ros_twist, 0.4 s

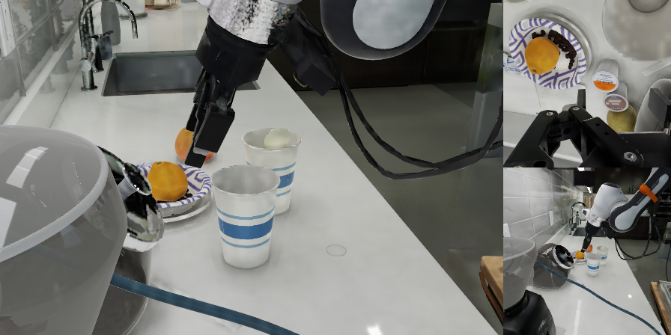R 549 -136 159, 39 -21 -90, -11 96 -27, 66. Camera 450 498 413, 4 -91 -41, -100 -4 0

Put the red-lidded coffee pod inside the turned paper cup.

twist: {linear: {x: 0.076, y: -0.027, z: -0.026}, angular: {x: 0.12, y: 0.27, z: 0.48}}
gripper: {position: 0.066}
